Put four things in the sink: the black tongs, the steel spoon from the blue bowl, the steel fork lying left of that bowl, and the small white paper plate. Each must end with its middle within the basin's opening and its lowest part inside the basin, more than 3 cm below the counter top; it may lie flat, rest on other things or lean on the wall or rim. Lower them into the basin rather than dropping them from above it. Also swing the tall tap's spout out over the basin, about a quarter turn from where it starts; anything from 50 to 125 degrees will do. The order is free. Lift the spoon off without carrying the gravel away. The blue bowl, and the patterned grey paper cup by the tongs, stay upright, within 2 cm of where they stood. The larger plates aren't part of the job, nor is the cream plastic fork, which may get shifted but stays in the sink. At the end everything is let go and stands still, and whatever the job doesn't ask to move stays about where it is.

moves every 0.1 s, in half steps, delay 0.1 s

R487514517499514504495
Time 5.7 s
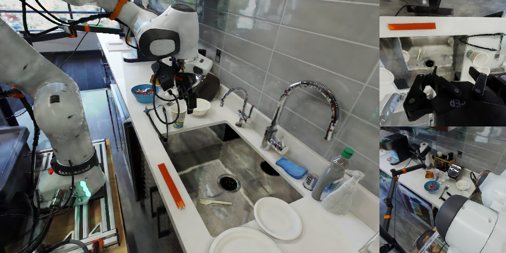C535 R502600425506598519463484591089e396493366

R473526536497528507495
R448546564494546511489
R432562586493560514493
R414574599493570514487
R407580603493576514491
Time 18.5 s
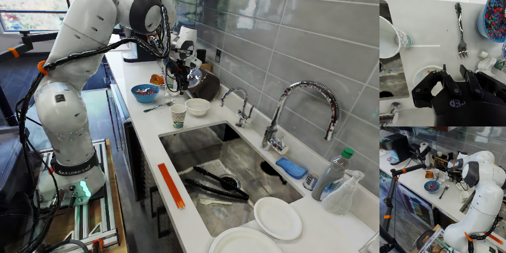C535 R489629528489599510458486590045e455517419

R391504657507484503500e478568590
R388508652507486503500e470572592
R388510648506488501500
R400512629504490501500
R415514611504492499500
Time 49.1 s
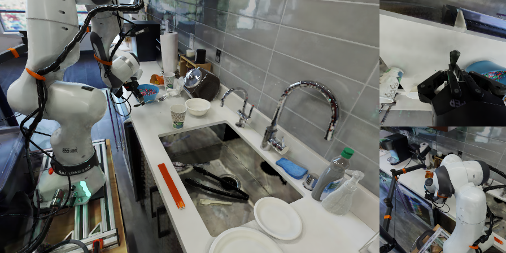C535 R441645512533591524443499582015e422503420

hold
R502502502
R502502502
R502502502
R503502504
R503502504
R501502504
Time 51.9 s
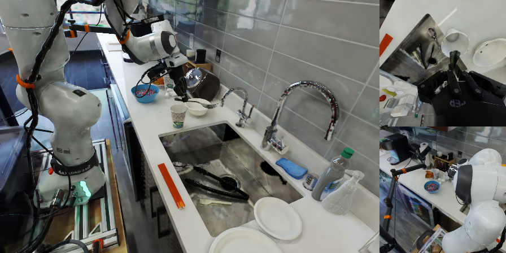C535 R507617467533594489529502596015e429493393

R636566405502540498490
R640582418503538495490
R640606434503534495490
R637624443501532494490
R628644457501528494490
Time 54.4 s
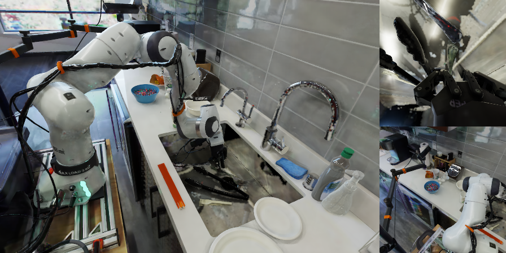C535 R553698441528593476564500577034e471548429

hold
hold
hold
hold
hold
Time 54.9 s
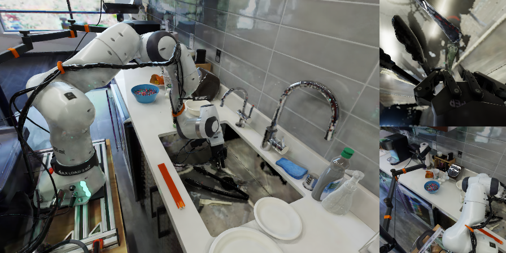C535 R554698441529593476563500577034e470545429

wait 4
R498470498
R495440497500498500500
R498400470498490502505
R496366442495484505505
R495358399491474508506
R495362368488466511500
R496380344484458513500
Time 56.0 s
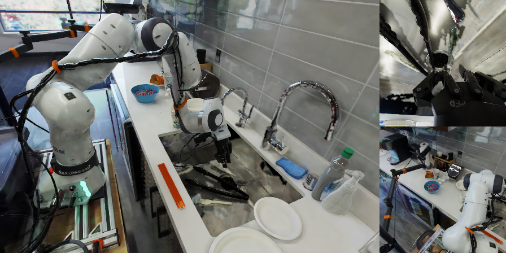C535 R559681432531592475554504584040e470536423

R499396335485454515500
R501410336479450519500
R504416342475446519500e493426406
R508416360468442523500
R509414374460440525500
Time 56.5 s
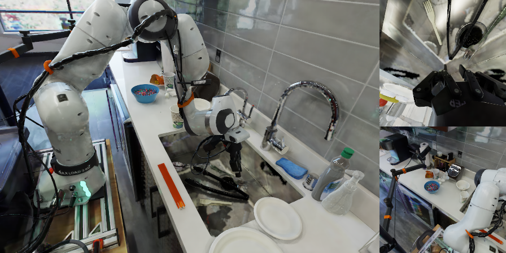C535 R565665400530591471526522594040e471522408

R507412394453444528500
R507410407447446531500
R512410412446450534500
R523412412446450534500
R528424406453456530500
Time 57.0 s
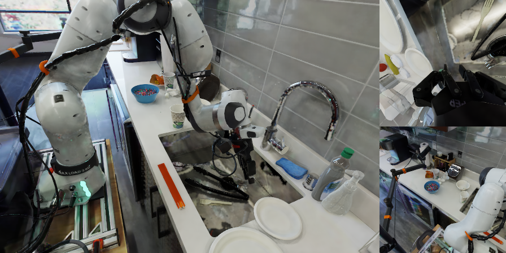C535 R568652382526584453487551585040e469517401

R529436402462462526500
R520454427475476517500
R511468453484486510500
R503476477491494504500
R500480492492496502500
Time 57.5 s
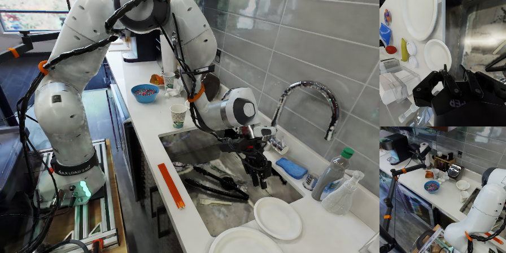C535 R571646370524580445468560574040e469516398

R501482494494498499500
R501482496
R500484498
R498488500
R498492500
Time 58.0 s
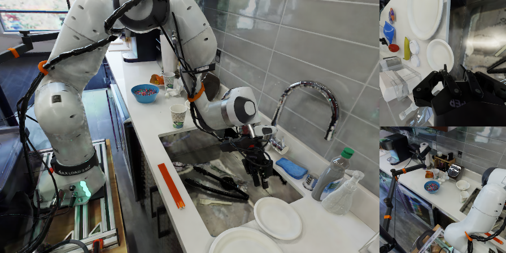C535 R572644370525578443467562571040e469515398

hold
R496502499
R496506499
R496506499
R496504499
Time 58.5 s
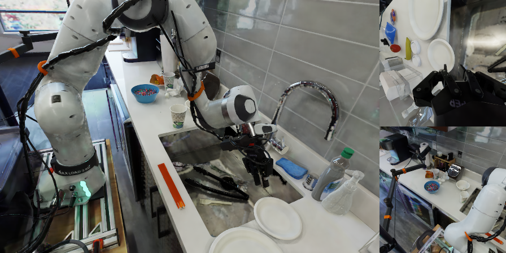C535 R572643370525578443468562572040e468515397

R496504499
R496504501
hold
hold
hold
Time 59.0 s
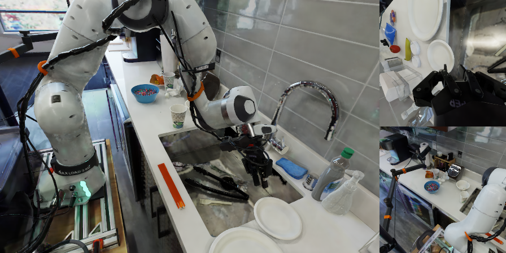C535 R571644369525578443468562571040e469516398

hold
R506524491491498496500
R512550479482498491500
R516570468478498490500
R523584463475498489500
R534574465480498492500
R543556469486498493500
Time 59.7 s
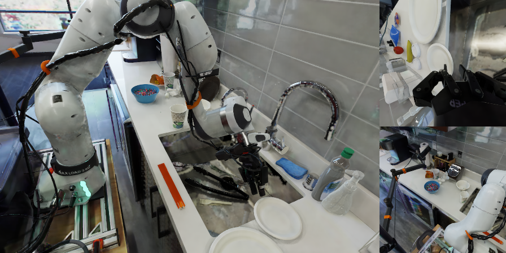C535 R570654364527571435470570565040e472520401

R545532479493496493500
R540514488494496493500
R534504495497496495500
R528500498497496496500
R527500501497496496461
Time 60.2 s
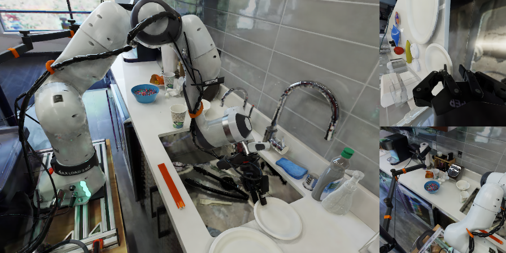C535 R572658362528570434471572564040e476526404

R524502499497496496461
R520502498495498497464
R514504499496498499475
R508504500498500500485
R502504502500500500492
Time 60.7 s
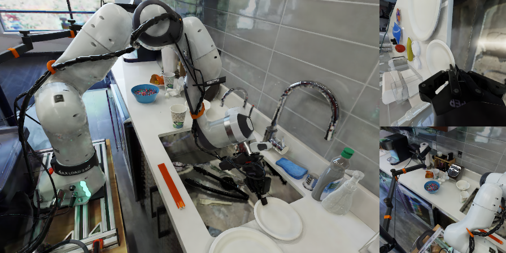C535 R575657361530568433471573562009e476527405

R498506502502500500492
R496508503502502502492
R496508503
R496508503
R495508503
R495508503
R492490512
R488472521
R483446534
R475420546
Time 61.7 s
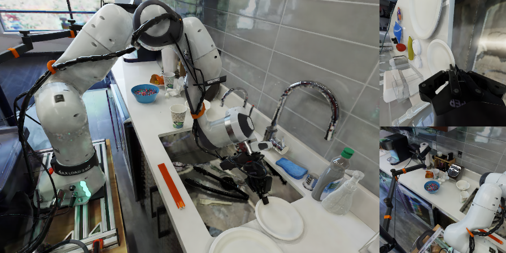C535 R577655364532568434472574562008e475526405

R471426539
R464442522
R460464506499504506493
R460478496500504508493
R464484493500504508493
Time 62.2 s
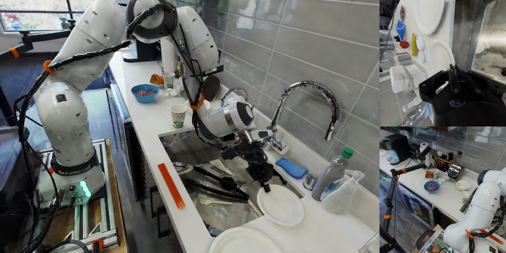C535 R577649368533567434473574562008e472522406

R466484495500504508493
R473482497501502506493
R482484502
R490488502
R496496499
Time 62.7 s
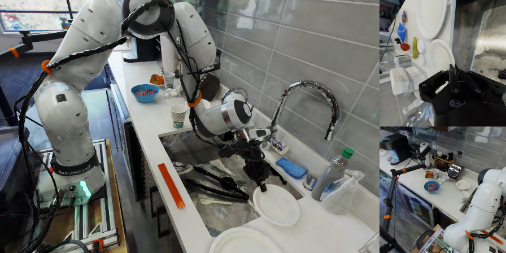C535 R573646368530568433471573562008e470520404

hold
R504506497
R506506499
R506506499
R506506499
R506504499
R506504501
R506504501
R506504501
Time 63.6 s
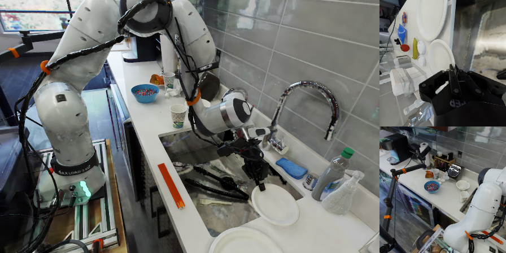C535 R572646367530569433471573562008e470519404

R508504500
R508502500
R508502500
R506500501
R504500501
hold
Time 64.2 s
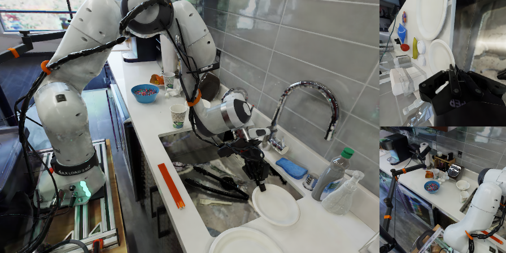C535 R573646367530568433471573562008e470519405

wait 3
R475500526
R447500550498500498493
R409508586
R376512611
R354538606498502500493
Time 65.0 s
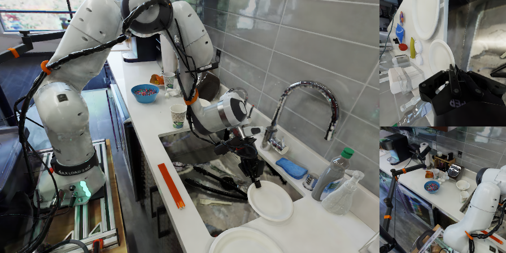C535 R566650377531569434471573562008e468520408

R349560590502502502493
R369600537505502503493
R396628493507502505493
R434650465509500504493
R458662454509500504493
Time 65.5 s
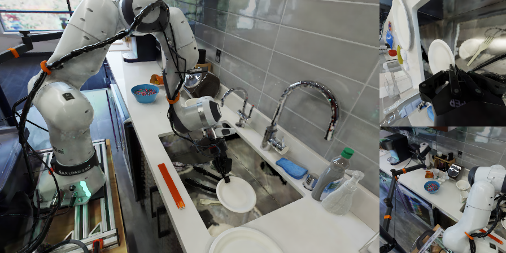C535 R544669389528572437471569566008e466523416

R480642461505498503493
R498620472
R512592487
R518572496
R516544499
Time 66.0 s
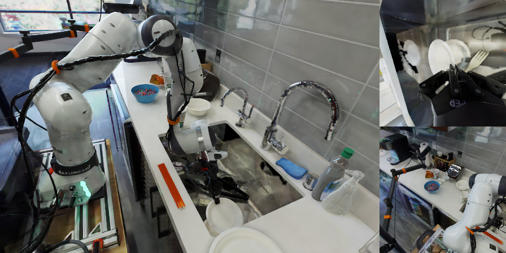C535 R540692383525575439470566568008e474538420

R514522499
R510506500500496498536
R508496500500496498536
R506496499500496498533
R504496497500498498523
